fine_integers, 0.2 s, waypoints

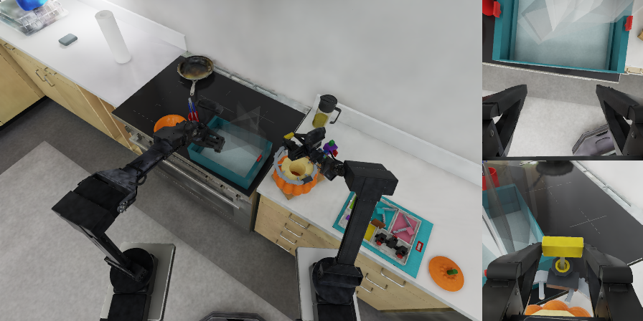R 536 -202 218, 79 53 -31, 56 -83 -1, 44. L 432 108 303, 43 -18 -88, -38 -93 0, 78. Camera -99 -23 1082, 51 2 -86, 5 -100 1
53608,-20157,21822,-21929,-6644,-15935,4365,43193,10808,30347,29015,-5708,7208,7792

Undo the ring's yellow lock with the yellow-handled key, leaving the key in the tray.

53026,-21837,22207,-22535,-3994,-17138,0,43184,10812,30339,29011,-5709,7217,7768
